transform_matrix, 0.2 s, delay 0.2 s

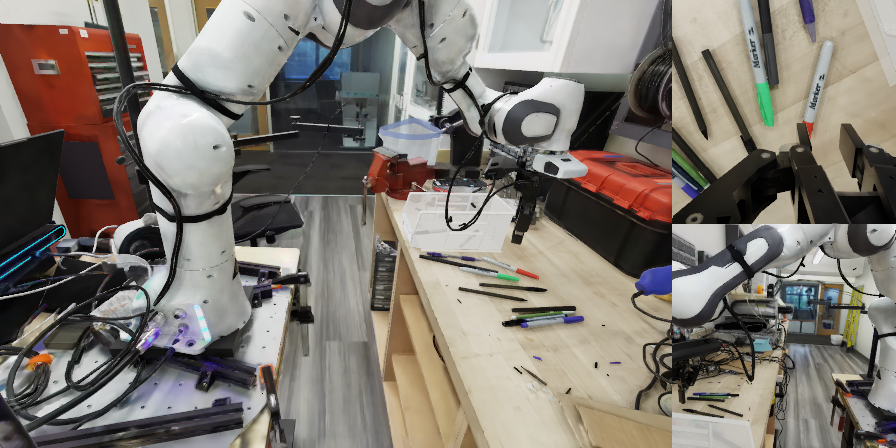R 673 190 97, 0 -2 -100, 51 86 -1, 28. Camera 209 -485 469, 3 89 -45, 100 -2 2
matrix: -0.862 0.507 0.001 0.673 0.506 0.862 -0.016 0.190 -0.009 -0.013 -1.000 0.097; gripper: 0.028

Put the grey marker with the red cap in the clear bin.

matrix: -0.781 0.624 -0.002 0.676 0.624 0.781 0.000 0.191 0.002 -0.001 -1.000 0.081; gripper: 0.027
